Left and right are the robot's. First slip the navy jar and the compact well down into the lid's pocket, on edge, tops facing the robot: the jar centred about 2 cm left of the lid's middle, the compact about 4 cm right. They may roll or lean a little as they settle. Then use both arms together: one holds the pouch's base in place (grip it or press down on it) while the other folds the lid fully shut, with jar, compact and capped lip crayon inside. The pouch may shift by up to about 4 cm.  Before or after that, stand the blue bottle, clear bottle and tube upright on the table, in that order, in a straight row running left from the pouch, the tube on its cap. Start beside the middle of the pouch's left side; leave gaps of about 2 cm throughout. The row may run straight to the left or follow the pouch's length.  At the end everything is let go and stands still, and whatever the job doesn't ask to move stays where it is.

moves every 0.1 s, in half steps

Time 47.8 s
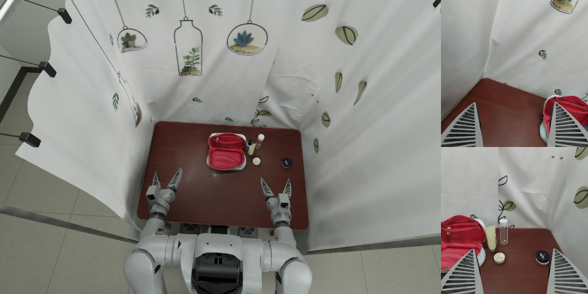C565 R572786343508538592600498492119e541743184 L441784352504537593595470508119e447742188

R491512524500494500460
R483524550500490500460
R477530564500488500460
R476528567500488500484
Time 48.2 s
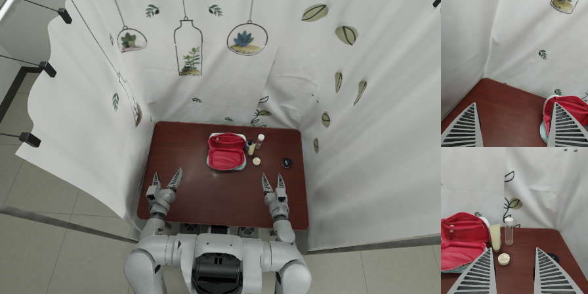C565 R569792351502539592600498498062e545754191 L441784352504537593595470508119e447742188

R477530566499488498492
R477530566499488498500
R477530566497486499500
R477528566497486499500
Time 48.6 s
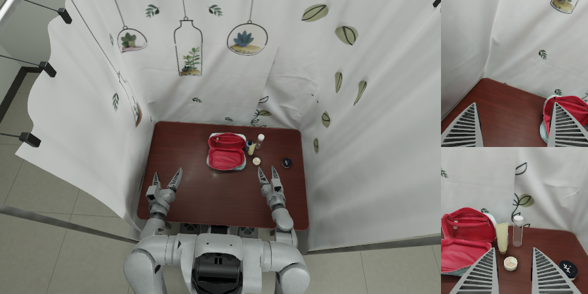C565 R564799364495541591600497507058e552768204 L441784352504537593595470508119e447742188

R480526568498488501500
R477528566496488501500
R476526567496488501500
R476524567496488499500
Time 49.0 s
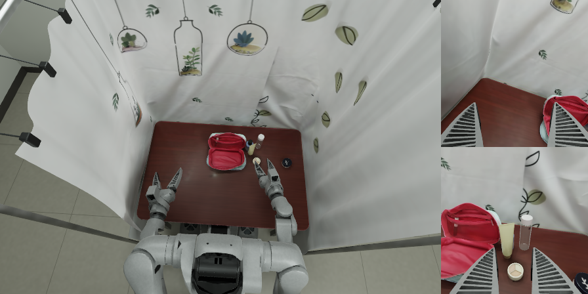C565 R560806376488544589599498515058e558777218 L441784352504537593595470508119e447742188

R476522562496488499500
R480516555496490501500
R485514545496492501500
R490506526
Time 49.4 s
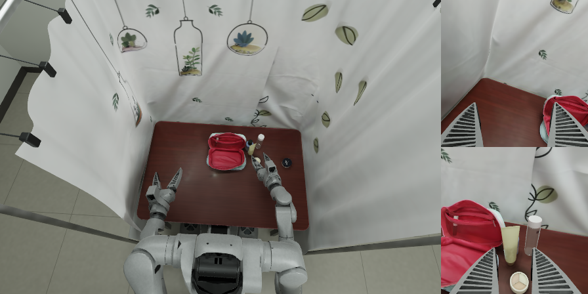C565 R558809385483547587598498521058e562782230 L441784352504537593595470508119e447742188

R490506520498496501500
R487512519498494501500
R489512518498494501500
R490506516
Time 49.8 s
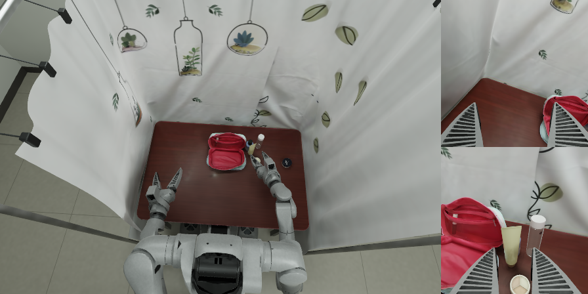C565 R556812388480548586597498523058e564783235 L441784352504537593595470508119e447742188

R490502516498496501500
R492504513
R493504511
R492506509498496501500
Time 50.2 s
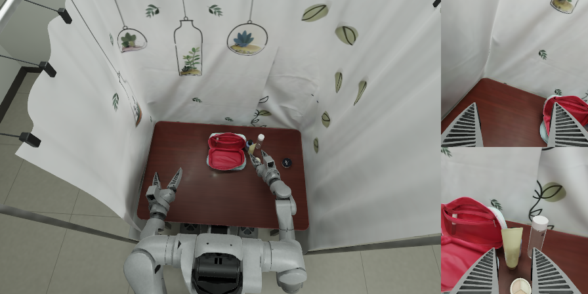C565 R556813391479549585597498525058e565783237 L441784352504537593595470508119e447742188

R492504509
R494504508
R493502504
R494500502
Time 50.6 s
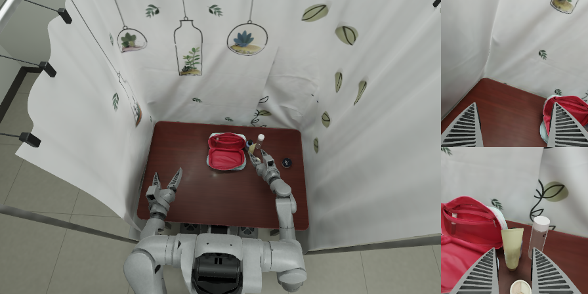C565 R555813392478549584597498526058e565783239 L441784352504537593595470508119e447742188

R496500499
R496500499
R496500499
R496500499
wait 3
R493516517
R488530535
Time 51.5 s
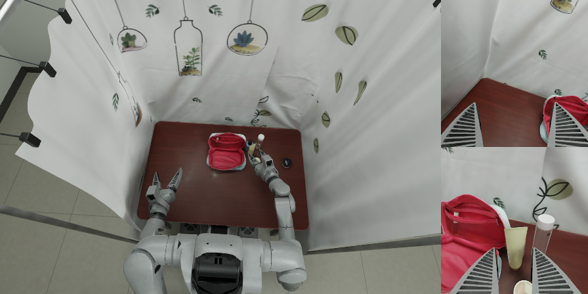C565 R553816393477550584596499527058e565784241 L441784352504537593595470508119e447742188

R493532544
R498528545
R498524539502502499495
R499518534502502499495
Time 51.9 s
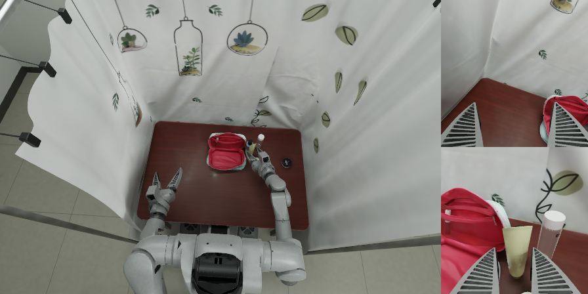C565 R551822400477550584596500527054e564784246 L441784352504537593595470508119e447742188

R502512525501500497492
R504506518501500497495
R505500509501500497489
R506498504501502497489
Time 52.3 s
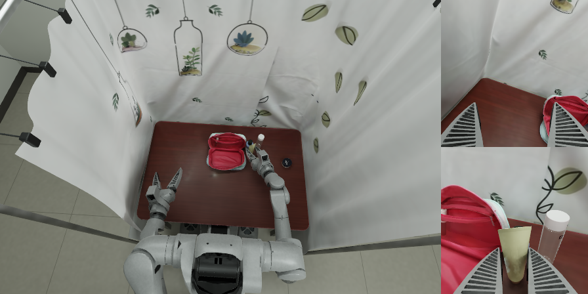C565 R550824403477550584596499527041e563785249 L441784352504537593595470508119e447742188

R505498503501502497489
R505498503502500499489
R505498503500500500495
R507500502499500498489
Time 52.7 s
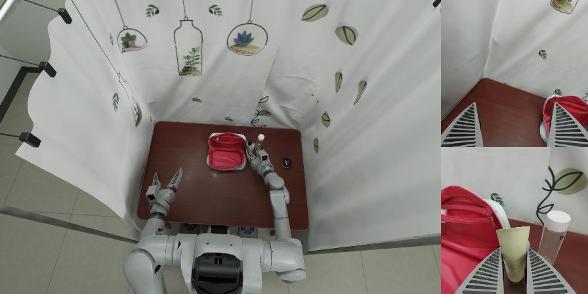C565 R550824403477550584596499527038e563785249 L441784352504537593595470508119e447742188

R507498502499502498495
R504498501502502499495
R502494499500500500495
R503490497500500500505
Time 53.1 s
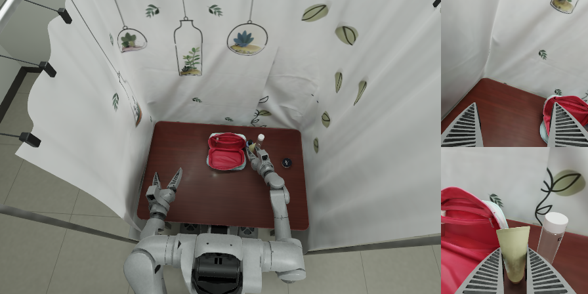C565 R551823403478549584596499527038e563785249 L441784352504537593595470508119e447742188

R502462493
R501438491
R498414492
R496400499
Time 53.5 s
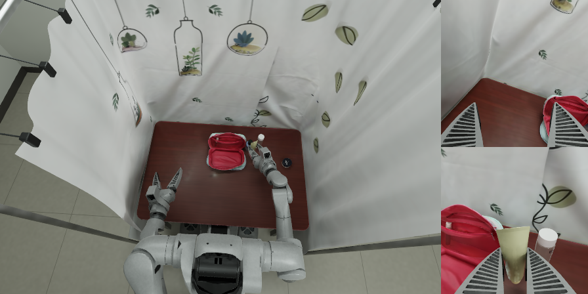C565 R552810402478550584597498526038e564785250 L441784352504537593595470508119e447742188

R496434501
R496474501
R496498499
R496498499
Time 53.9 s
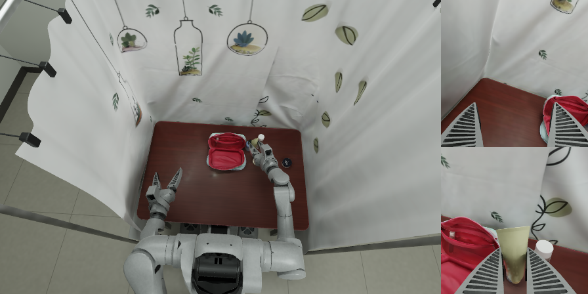C565 R552804402478549584597498526038e565785253 L441784352504537593595470508119e447742188

R496498499
R496498499
hold
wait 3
R471492495497496499500
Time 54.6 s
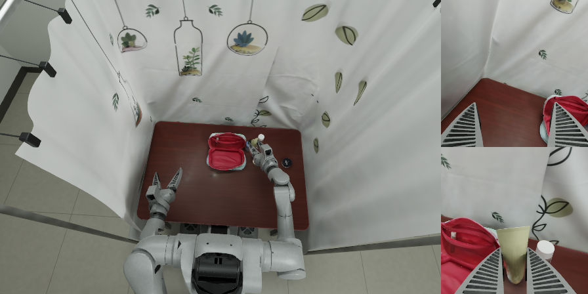C565 R550804402477550584596499527038e565785254 L441784352504537593595470508119e447742188

R441486488496490499500
R444484489497490499500
R444490489500492500500
R432498486500492500500
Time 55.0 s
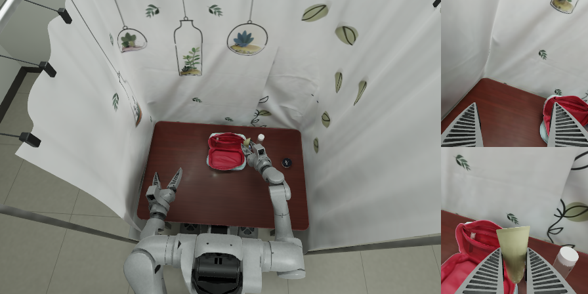C565 R538802399472551581594499533038e564785255 L441784352504537593595470508119e447742188

R431500487498492501500
R434504490500494500500
R434504492502494499500
R434504492501494502500
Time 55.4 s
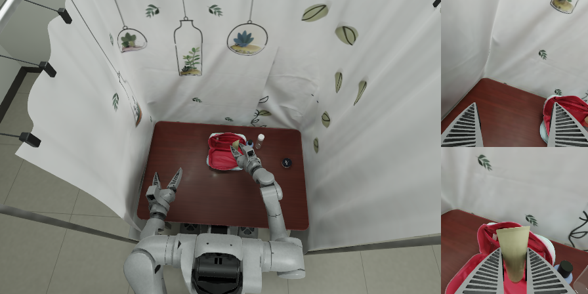C565 R523802397466551579592500539038e560785255 L441784352504537593595470508119e447742188

R436506496501494502500
R432508499500494500500
R433506501502494499500
R434506505503494501500
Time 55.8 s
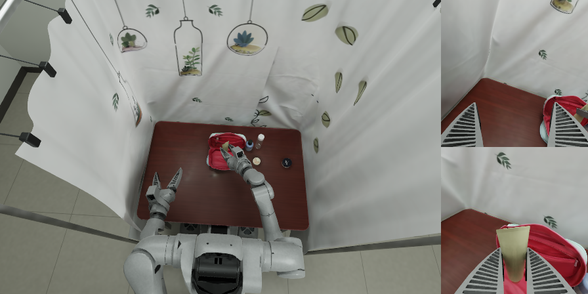C565 R509804395462551577590502544038e556785255 L441784352504537593595470508119e447742188

R433506507503492501500
R433506507502492499500
R434506509502494499500
R430506510501494502500
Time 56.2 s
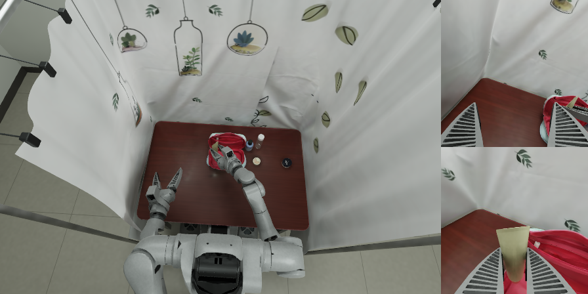C565 R495806396457551575587503549038e552784257 L441784352504537593595470508119e447742188

R432504510501494502500
R432504512502494499500
R432506512502494499500
R432504512
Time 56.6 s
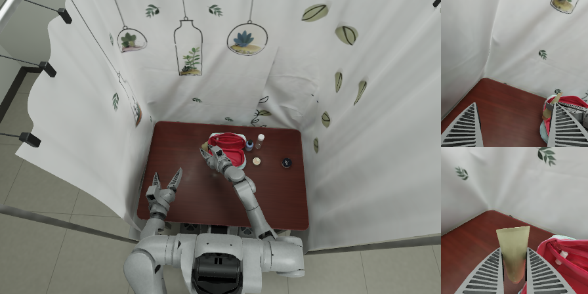C565 R481808397453551572585503553038e547783261 L441784352504537593595470508119e447742188

R432504510500496500500
R427506507500494500500
R431506508502494499500
R430508506502494499500
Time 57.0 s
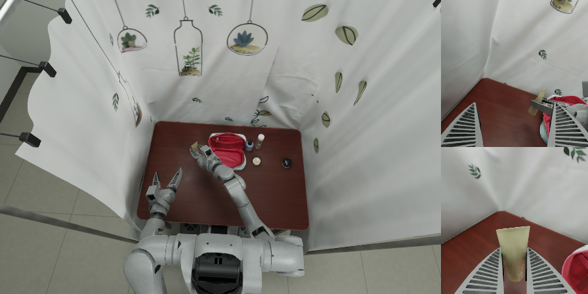C565 R466811397450551570582504557038e541782264 L441784352504537593595470508119e447742188

R430508506501494497500
R430508504499494498500
R432512503502494499500
R435514502502494499500
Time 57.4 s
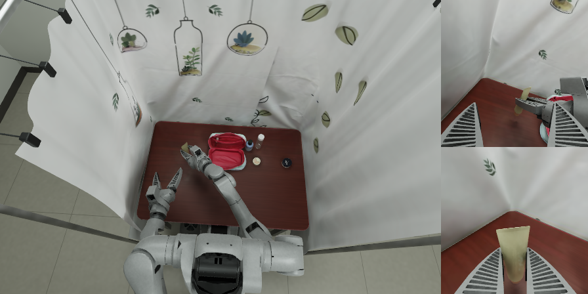C565 R453814397447552567580504560038e536780267 L441784352504537593595470508119e447742188

R446514501502494499500
R470504504
R482512502
R481522500501496497500
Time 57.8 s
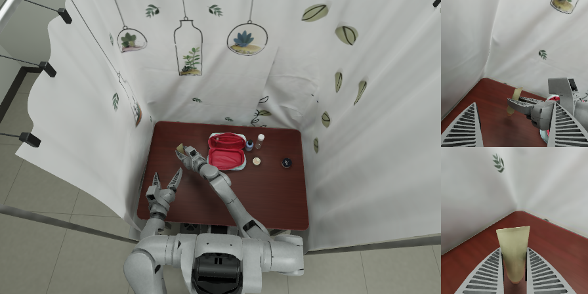C565 R446817397445552565578504562038e534779269 L441784352504537593595470508119e447742188

R480524498e513502513
R485518501502496499500e514502512
R495510504
R496510501
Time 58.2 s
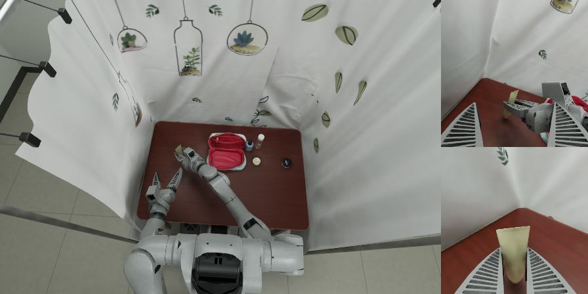C565 R444820397444552565577504564038e535779270 L441784352504537593595470508119e447742188

R496510499
R496512499
R495512497
R495512497
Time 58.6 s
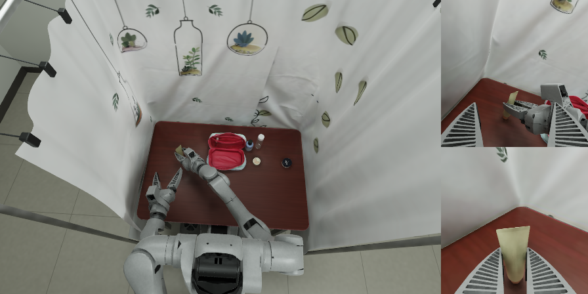C565 R444822397444552565577503564038e535779271 L441784352504537593595470508119e447742188

R494512496
R494510496
R494506496
R496504495e509502501
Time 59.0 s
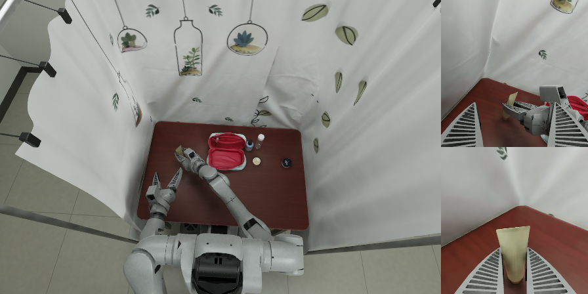C565 R444824397444552565577504564038e535779271 L441784352504537593595470508119e447742188

R496502495e509502501
hold
hold
hold
